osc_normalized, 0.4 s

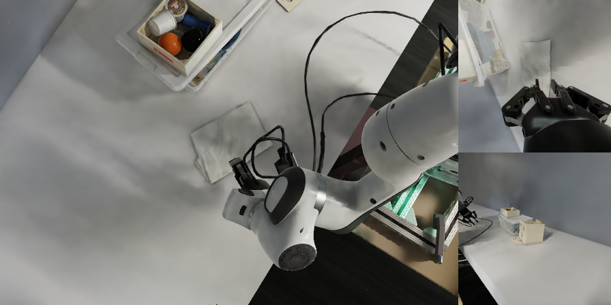R 351 -391 48, -28 -53 -80, 38 70 -60, 37. Camera 450 -354 1221, -10 -6 -99, -54 84 0

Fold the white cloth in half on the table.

[-0.010, -0.015, -0.049, 0.000, 0.000, -0.004, 0.17]
